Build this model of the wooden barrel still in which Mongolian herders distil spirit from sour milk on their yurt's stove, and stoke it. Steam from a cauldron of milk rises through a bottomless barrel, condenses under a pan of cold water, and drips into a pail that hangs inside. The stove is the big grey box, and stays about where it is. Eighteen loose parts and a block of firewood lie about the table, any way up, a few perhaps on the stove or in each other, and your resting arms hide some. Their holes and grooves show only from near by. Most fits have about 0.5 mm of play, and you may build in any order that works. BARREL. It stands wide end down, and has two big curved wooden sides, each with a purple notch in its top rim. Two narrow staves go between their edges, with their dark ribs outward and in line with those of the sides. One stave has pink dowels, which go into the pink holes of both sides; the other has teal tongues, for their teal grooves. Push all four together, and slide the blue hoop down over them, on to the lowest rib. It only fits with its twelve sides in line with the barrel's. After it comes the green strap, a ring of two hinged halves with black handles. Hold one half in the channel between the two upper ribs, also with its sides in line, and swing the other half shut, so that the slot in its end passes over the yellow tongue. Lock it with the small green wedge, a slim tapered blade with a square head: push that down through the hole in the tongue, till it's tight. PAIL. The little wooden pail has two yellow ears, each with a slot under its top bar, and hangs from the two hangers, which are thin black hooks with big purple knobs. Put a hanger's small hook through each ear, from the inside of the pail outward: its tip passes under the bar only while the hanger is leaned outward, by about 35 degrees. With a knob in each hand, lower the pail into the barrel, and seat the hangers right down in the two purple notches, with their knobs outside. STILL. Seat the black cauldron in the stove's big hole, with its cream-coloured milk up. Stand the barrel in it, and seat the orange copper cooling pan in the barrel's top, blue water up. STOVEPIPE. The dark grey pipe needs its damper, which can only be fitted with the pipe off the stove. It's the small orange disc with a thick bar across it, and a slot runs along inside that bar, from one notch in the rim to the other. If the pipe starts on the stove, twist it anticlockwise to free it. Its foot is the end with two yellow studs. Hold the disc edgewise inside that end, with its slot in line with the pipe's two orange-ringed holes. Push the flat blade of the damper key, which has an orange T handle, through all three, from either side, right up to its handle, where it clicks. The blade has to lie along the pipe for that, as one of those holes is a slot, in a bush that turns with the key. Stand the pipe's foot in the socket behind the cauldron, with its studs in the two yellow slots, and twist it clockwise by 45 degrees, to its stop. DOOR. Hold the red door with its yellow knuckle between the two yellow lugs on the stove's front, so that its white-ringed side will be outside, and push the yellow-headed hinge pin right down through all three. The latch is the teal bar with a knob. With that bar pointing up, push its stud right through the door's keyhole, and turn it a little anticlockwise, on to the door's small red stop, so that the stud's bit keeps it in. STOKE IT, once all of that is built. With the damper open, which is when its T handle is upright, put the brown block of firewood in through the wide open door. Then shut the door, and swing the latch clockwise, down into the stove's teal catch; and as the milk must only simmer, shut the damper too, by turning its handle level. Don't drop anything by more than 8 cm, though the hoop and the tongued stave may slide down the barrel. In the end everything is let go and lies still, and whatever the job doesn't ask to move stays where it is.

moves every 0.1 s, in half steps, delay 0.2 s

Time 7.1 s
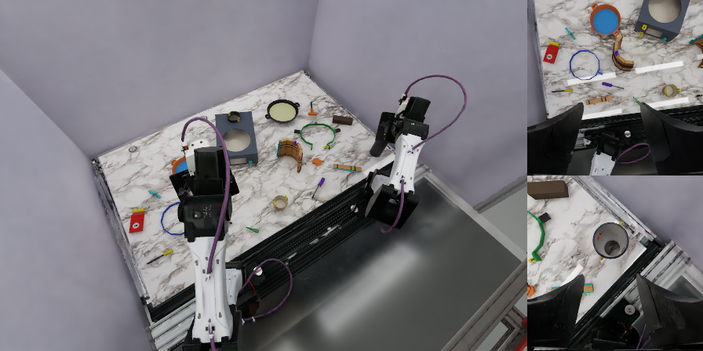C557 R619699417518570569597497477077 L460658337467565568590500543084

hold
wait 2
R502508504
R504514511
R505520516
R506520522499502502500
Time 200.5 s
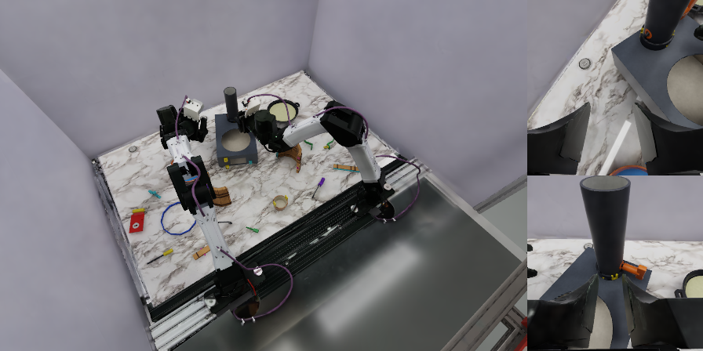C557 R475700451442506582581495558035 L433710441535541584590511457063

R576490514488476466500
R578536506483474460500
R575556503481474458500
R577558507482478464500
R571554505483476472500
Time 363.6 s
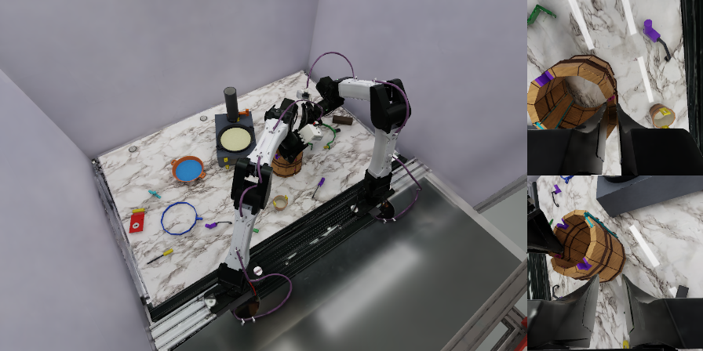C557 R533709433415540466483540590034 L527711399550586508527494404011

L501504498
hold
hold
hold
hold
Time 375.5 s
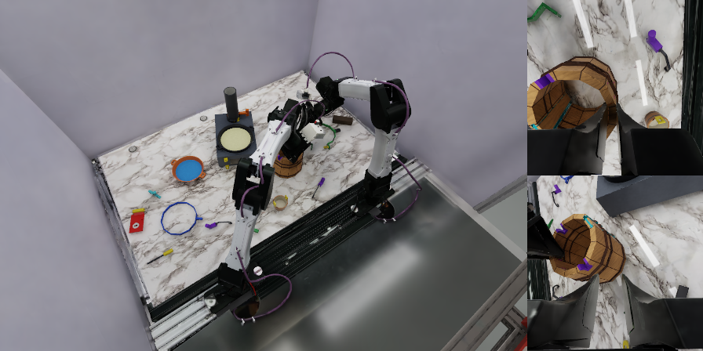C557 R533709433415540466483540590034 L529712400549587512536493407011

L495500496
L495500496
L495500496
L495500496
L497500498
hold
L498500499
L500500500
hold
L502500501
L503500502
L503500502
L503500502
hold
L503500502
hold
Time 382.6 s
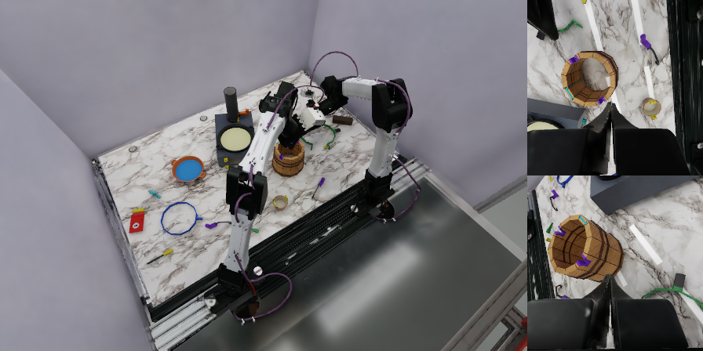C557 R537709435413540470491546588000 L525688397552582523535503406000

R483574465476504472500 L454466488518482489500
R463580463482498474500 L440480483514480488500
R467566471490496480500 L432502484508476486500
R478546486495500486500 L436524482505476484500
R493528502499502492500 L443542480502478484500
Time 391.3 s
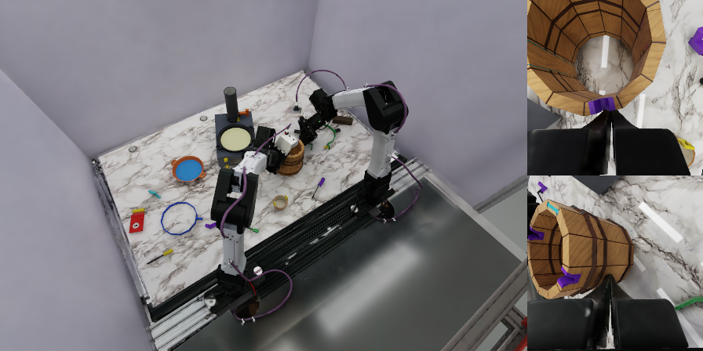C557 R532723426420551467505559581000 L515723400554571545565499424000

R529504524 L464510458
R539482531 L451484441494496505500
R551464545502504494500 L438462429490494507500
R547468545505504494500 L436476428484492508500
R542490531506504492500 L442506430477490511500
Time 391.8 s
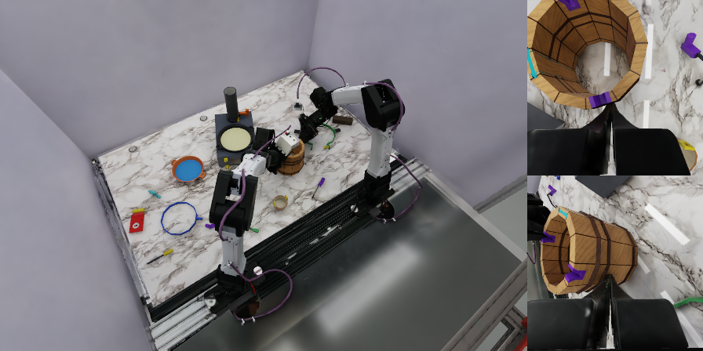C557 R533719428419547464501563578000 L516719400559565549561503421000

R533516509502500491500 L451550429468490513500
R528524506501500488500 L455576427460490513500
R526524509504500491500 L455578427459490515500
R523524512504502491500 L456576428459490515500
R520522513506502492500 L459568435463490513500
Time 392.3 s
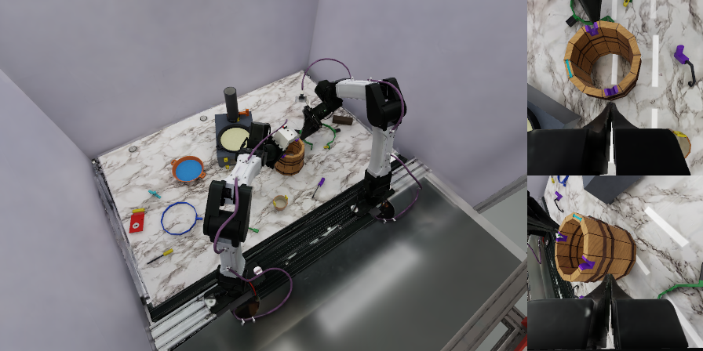C557 R535714431418546465501563578000 L514709400560559554561509421000

R520520513504502491500 L467548448470492513500
R516516509504502491500 L475532459478494509500
R509512504503500492500 L485516469485496506500
R504506501 L492508477489498504500
L495506484492500501500
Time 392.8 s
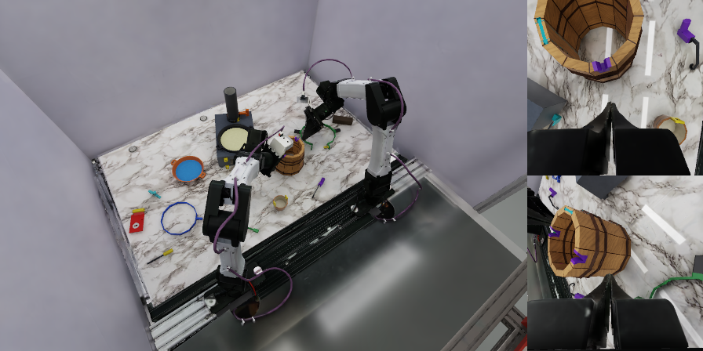C557 R538716433419548466503562579000 L509717394556568548564502423000

L500504490
L501502496
hold
L503498502
L504498505
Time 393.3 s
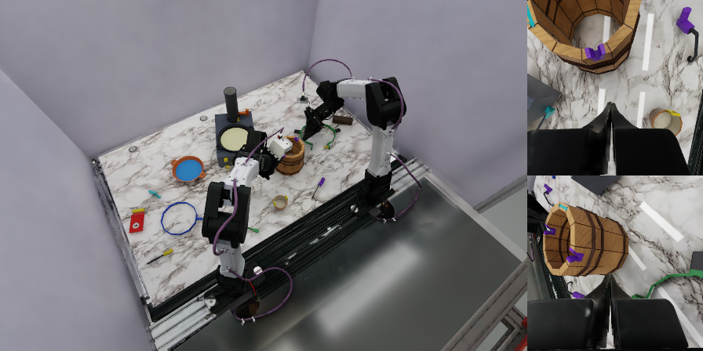C557 R538717433420550466504561579000 L508718391554571545565500424000

L504498505
L505498504
L505498504
L505498504
L505498504
L504498505
L502498504
L502498504
L472500494499492504530
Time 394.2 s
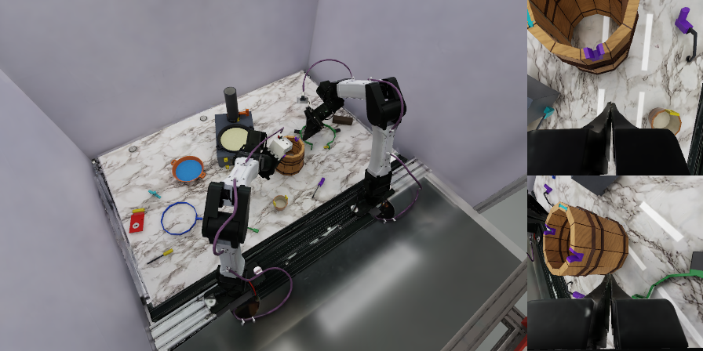C557 R538717433420550466504561579000 L508718391554571545564499423000

L444504481497484508530
L417506471494478511525
L431506469494482511500
L427508464492482514500
L427514458489480514500
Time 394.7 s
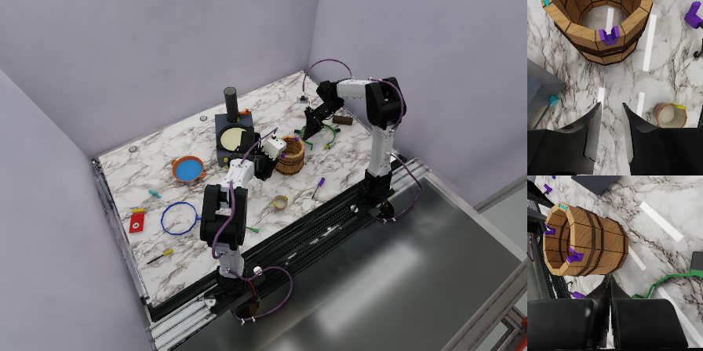C557 R538717433420550466504561579000 L502718390551571548569500427029

L409522448485476516500
L425518454486480515500
L426516455486482515500
L424518451485482514500
L410524443482478514500
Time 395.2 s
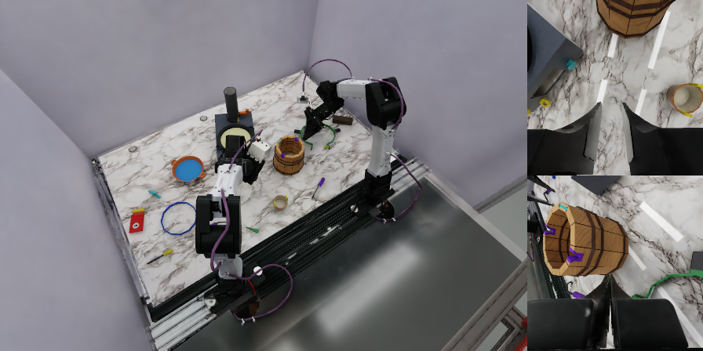C557 R538717433420550466504561579000 L489717386542574552576502436029

L425522450483480512500
L431520449483482512500
L429520448482484511500
L415522440480480513500
L429520448482482511500
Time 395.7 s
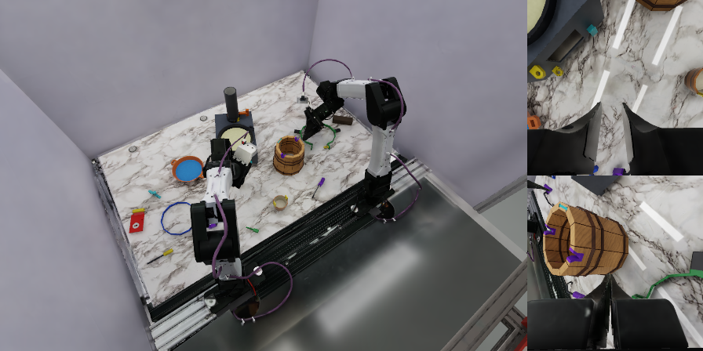C557 R538717433420550466504561579000 L476718382533578553583503444029

L433520446482484511500
L435520444480484510500
L418520439477480511500
L435516447481484508500
L437516448481484508500
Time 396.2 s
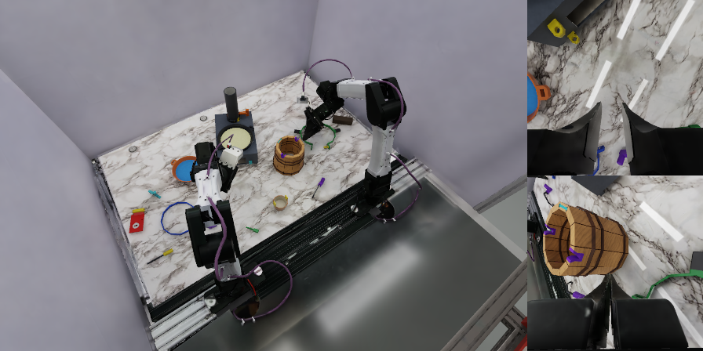C557 R538717433420550466504561579000 L464719377525582552588503452029

L435514450481486508500
L421512446478482509500
L435510454481484508500
L435510460481486506500
L433512460479486505500
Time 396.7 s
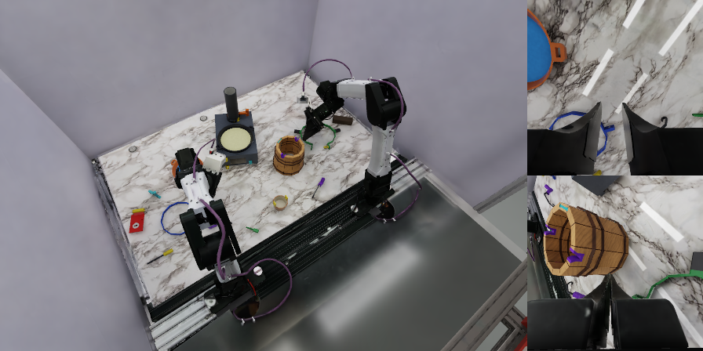C557 R538717433420550466504561579000 L448721369515586549593504464029

L419514455476484505500
L435514460479486505500
L439514458478488503500
L439514455477488501500
L421514452476484502500
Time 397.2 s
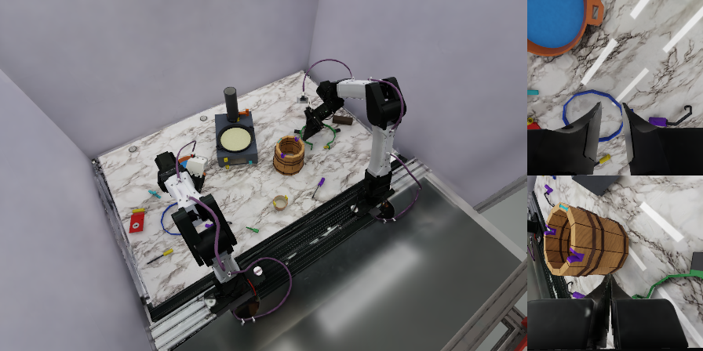C557 R538717433420550466504561579000 L435721365509589546596504474029

L436512455479486502500
L442512454477486501500
L442512454477488498500
L430512453477484498500
L442514454478486499500
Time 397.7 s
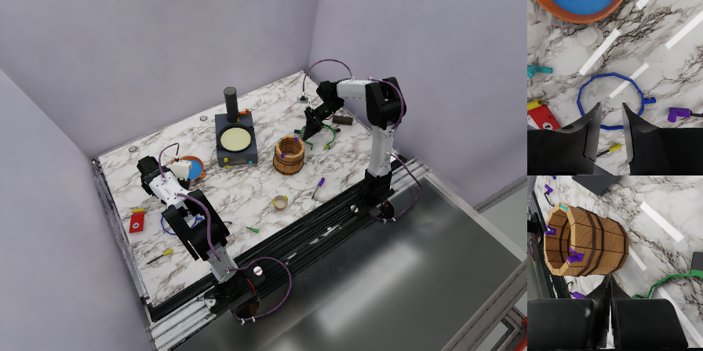C557 R538717433420550466504561579000 L421723360504591540598504482029

L456514455480490497500
L469512462480492497500
L466510465481492496500
L467510463481492496500
L476510465481494496500
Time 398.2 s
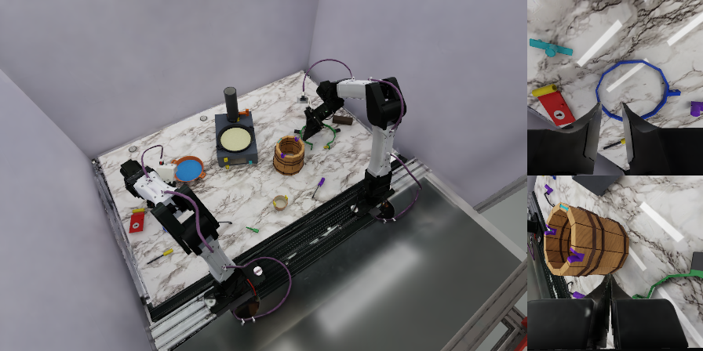C557 R538717433420550466504561579000 L410723356501593536599503490029

L485510469484494495500
L489508472484496495500
L489508472484496495500
L489508472484494495500
L489510472484494495500
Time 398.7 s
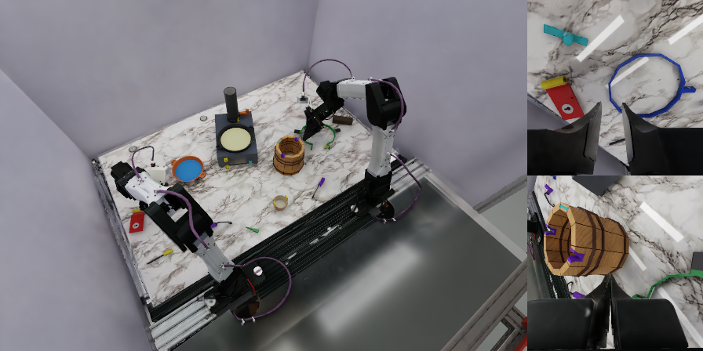C557 R538717433420550466504561579000 L404724353500594533600503493029

L495510474484496495500
L499510477486498495500
L504508478486498495500
L505508479488498496500
L505508479488498496500
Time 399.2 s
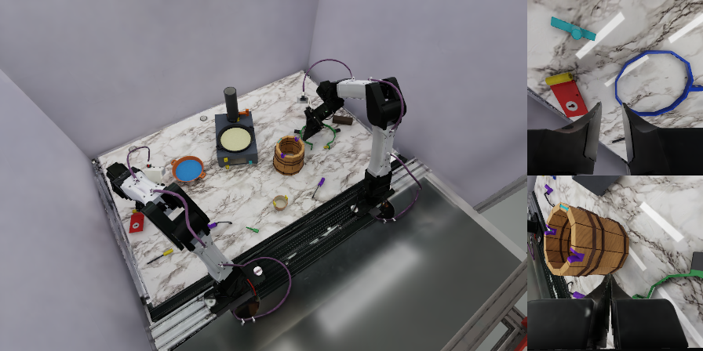C557 R538717433420550466504561579000 L402724352499595531600503495029

L504508481488498496500
L506506482488498496500
L502504487492498497500
L503502492
hold
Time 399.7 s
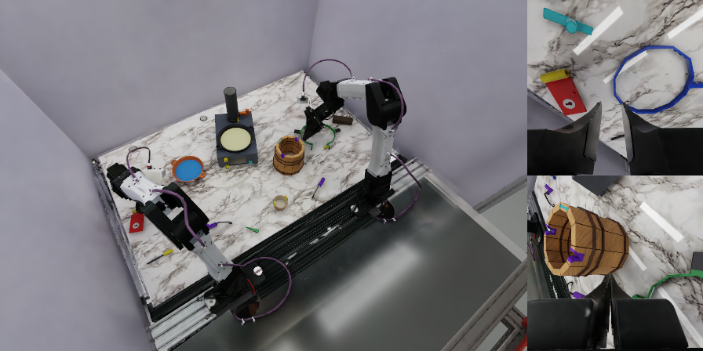C557 R538717433420550466504561579000 L402725351500596528600501495029

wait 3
L501510506
L501520508
L503530512
L505540514498500499500
L507536510
L511536506
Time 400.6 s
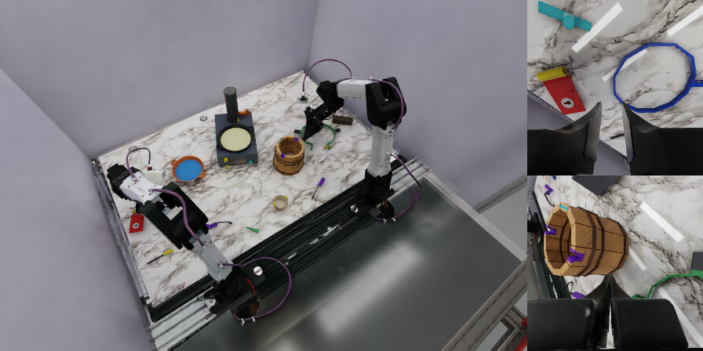C557 R538717433420550466504561579000 L402726350500596526600501496029

L512532507
L514532508
L514534508
L515536506
L514536505
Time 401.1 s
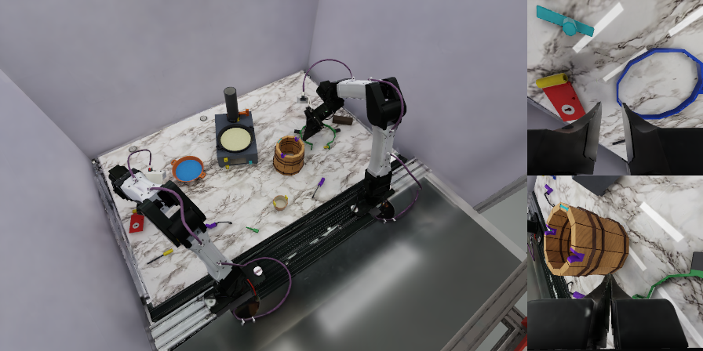C557 R538717433420550466504561579000 L401729351500597526600501496029

L514536505
L512536507
L514530505
L515524504
L516520502
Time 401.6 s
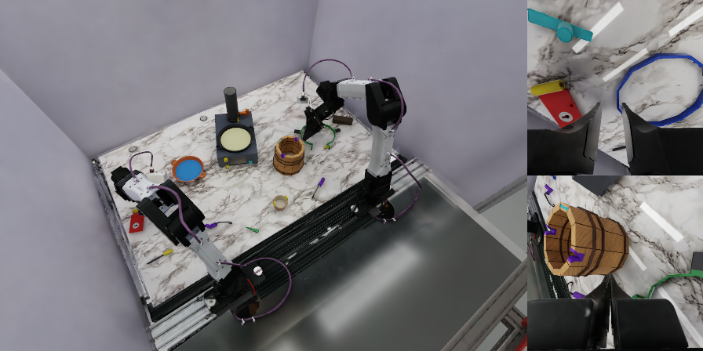C557 R538717433420550466504561579000 L401733352500597526600501496029

L516518502
L517518500
L517518500
L514516501
L506508502
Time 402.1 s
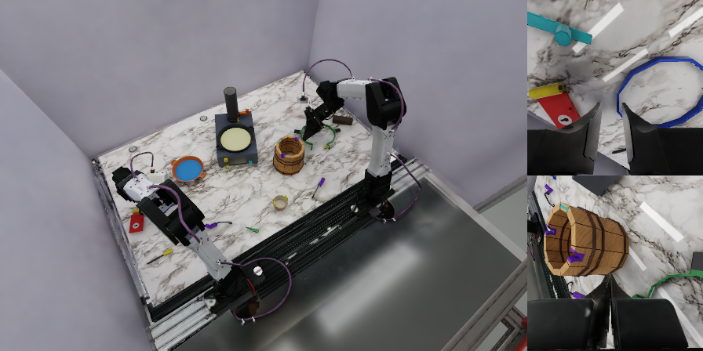C557 R538717433420550466504561579000 L401734352500597526600501496029

hold
hold
hold
hold
hold
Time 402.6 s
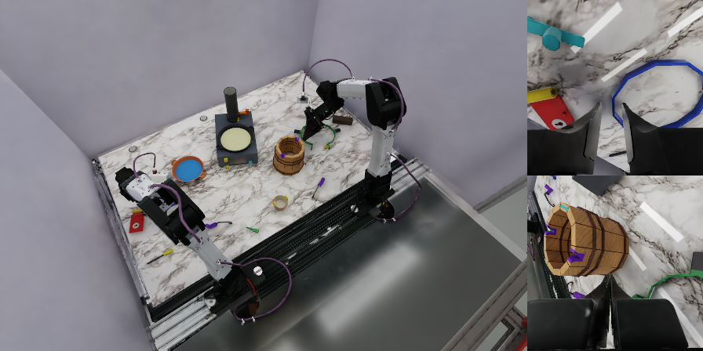C557 R538717433420550466504561579000 L402735353501597526600500496029

hold
hold
L501502498
L501504498
L501504498500500500471
L501502498500500500471
L499500502502500501481
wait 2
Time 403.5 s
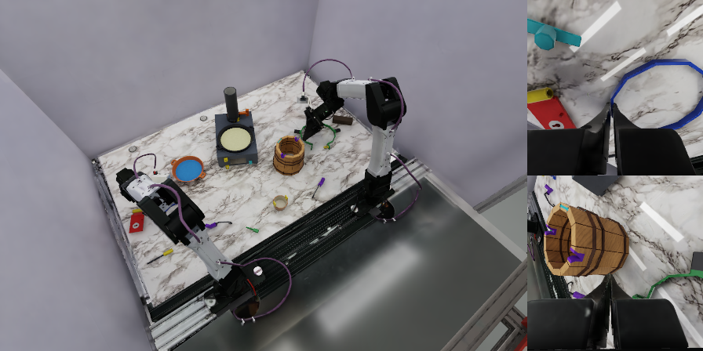C557 R538717433420550466504561579000 L403736352501597525600499496003

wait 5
R495482516516498502532 L508466506503502500498
R491466536532494504532 L517434510506502499498
R488452543542492504527 L542422524511504496498
R487444550548492503500 L561410538515508494498
R486446549549492501500 L576410552520508493498
R489464539540494497500 L565430540517506490498
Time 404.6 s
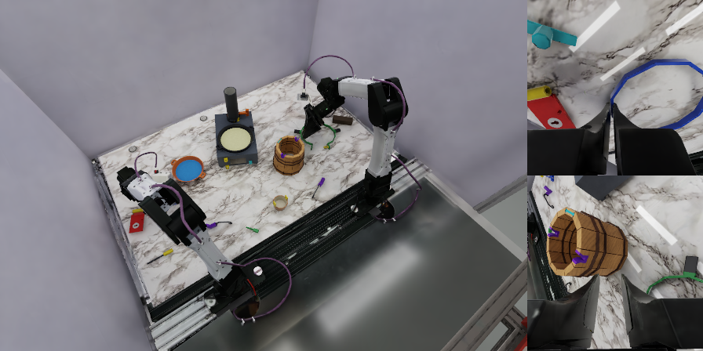C557 R538713435419550469502555583032 L405733353502597526600499495003

R485468534539492494500 L570440537515506486498
R481468528542492491500 L576446532514506485498
R477458531546492489500 L588444536515506484498
R481460528542492491500 L577446530514506485498
R478458523541494488500 L579444531515506484498
